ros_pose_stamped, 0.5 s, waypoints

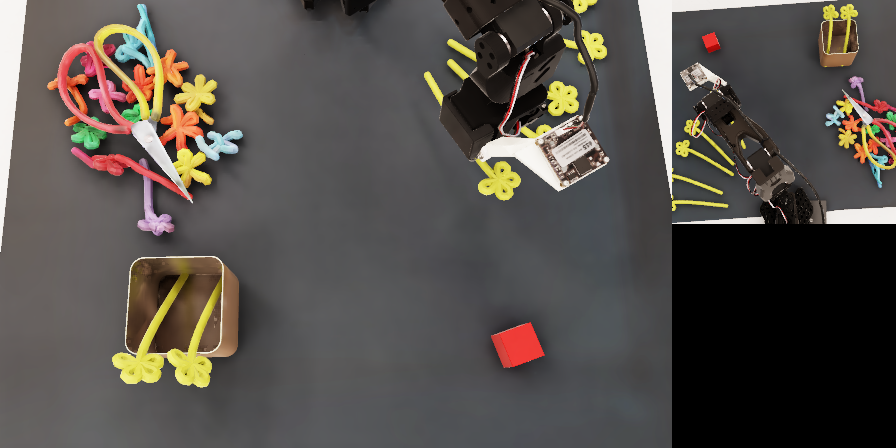R 181 141 54, 12 8 -99, 53 -85 0, 3. Camera 385 14 561, -24 -1 -97, -4 100 0
pose: {position: {x: 0.1812, y: 0.1413, z: 0.0536}, orientation: {x: -0.958, y: -0.278, z: -0.070, w: 0.020}}
gripper: {position: 0.0033}

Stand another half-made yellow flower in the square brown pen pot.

pose: {position: {x: 0.2752, y: 0.0766, z: 0.1198}, orientation: {x: -0.945, y: -0.130, z: -0.298, w: 0.036}}
gripper: {position: 0.0008}
